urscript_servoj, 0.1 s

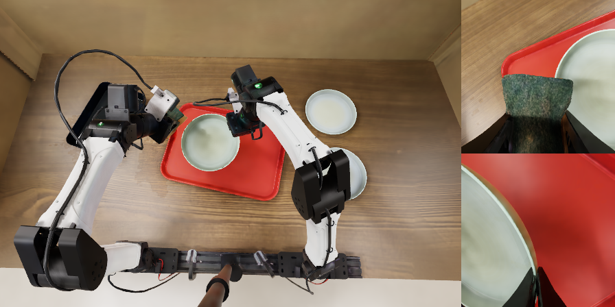R joints 26 122 108 -68 -13 4, 383 -17 127, 2 26 -96, 38 -89 -24, 3. L joints -2 87 67 -36 21 29, 386 177 192, 52 -37 -77, -59 -81 -1, 40. Camera 50 -14 874, 33 2 -94, 3 -100 -1
servoj([0.4565, 2.1379, 1.8791, -1.1802, -0.2239, 0.0724]) # right
rq_move(247) # right
servoj([-0.0394, 1.5172, 1.1693, -0.6204, 0.3599, 0.4982]) # left
rq_move(146) # left

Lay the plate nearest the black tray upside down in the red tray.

servoj([0.4913, 2.0587, 1.7778, -1.1018, -0.1376, 0.0345]) # right
rq_move(255) # right
servoj([0.0681, 1.6046, 1.2416, -0.6758, 0.4504, 0.6320]) # left
rq_move(255) # left
